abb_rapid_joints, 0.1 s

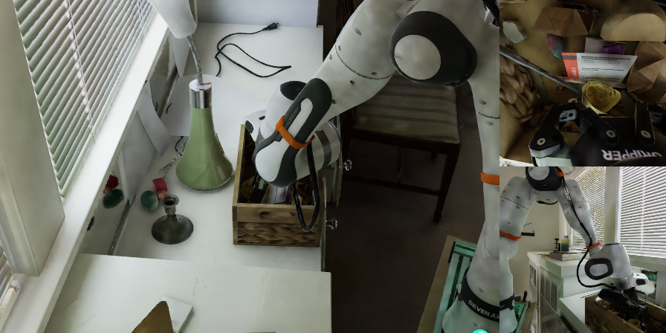R joints -3 21 -10 -138 17 177 -43, 547 -155 26, 29 -10 -95, -21 96 -16, 69. Camera 113 862 1004, 31 -71 -63, -91 -41 0
MoveAbsJ [-2.5,21.3,-10.1,-137.9,17.3,176.9,-42.6], vmax, fine, tool0;
g_MoveTo 69.2;

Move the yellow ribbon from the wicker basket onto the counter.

MoveAbsJ [-2.6,22.3,-10.0,-136.6,17.3,176.6,-42.5], vmax, fine, tool0;
g_MoveTo 62.0;
